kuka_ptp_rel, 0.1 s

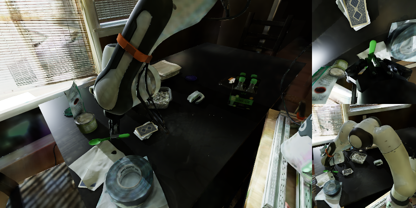R joints 29 38 -3 -113 27 162 -50, 585 286 80, 14 19 -97, -80 59 0, 16. Camera 205 496 530, 49 -63 -60, -80 -60 -3

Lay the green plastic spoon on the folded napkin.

PTP_REL {A1 0.99, A2 1.19, A3 -0.02, A4 0.99, A5 0.12, A6 0.82, A7 1.38}
GRIP(0.5)
